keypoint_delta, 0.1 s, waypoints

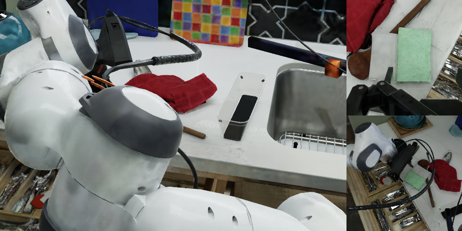R -127 657 1043, 34 87 35, 22 28 -93, 88. Camera 749, 0 55 84, 100 0 0

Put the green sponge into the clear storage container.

R510519511501502498499501497
